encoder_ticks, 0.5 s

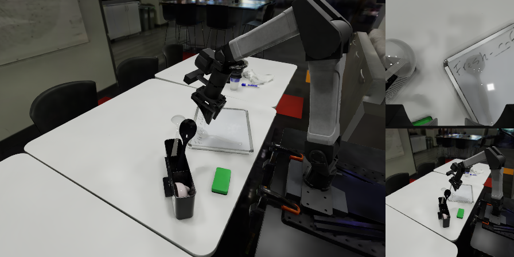R joints -20 107 75 -38 -4 -8, 359 -122 172, 34 -5 -94, -19 -98 -2, 40. Camera 152 490 591, 34 -74 -58, -90 -43 1
1825,3267,2898,1621,2002,1959,40

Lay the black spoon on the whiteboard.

1970,3003,2679,1744,2208,2278,42
